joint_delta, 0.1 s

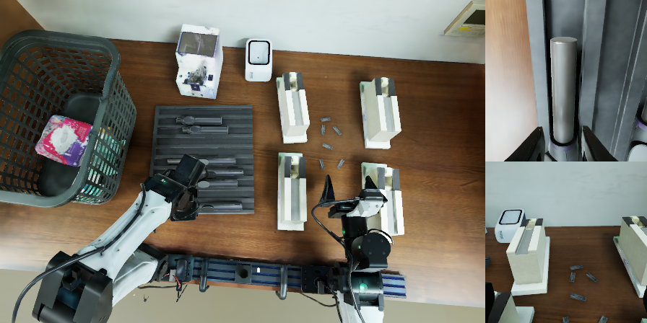R joints 1 1 0 -5 -2 4, 245 -235 185, 99 7 -8, 7 -100 -6, 99. L joints -22 72 36 -49 0 -119, 174 177 51, 6 -3 -100, 99 10 5, 24. Camera 51 20 897, 30 2 -95, 7 -100 1

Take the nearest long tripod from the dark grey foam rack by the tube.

L496503507499499501501
